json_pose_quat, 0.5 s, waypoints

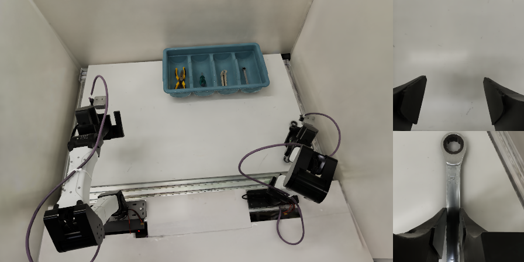R 250 -455 23, 71 -34 -62, -44 -90 0, 19. L 296 327 164, 73 2 -68, 2 -100 0, 84. Camera -179 10 979, 47 -3 -88, -9 -100 -1
{"right": {"position": [0.250, -0.455, 0.023], "rotation": [0.098, 0.877, -0.201, 0.426], "gripper": 0.019}, "left": {"position": [0.296, 0.327, 0.164], "rotation": [0.004, -0.917, -0.011, -0.399], "gripper": 0.084}}

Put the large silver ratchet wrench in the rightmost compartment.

{"right": {"position": [0.259, -0.461, 0.066], "rotation": [0.102, 0.869, -0.203, 0.440], "gripper": 0.000}, "left": {"rotation": [0.006, -0.917, -0.011, -0.398]}}
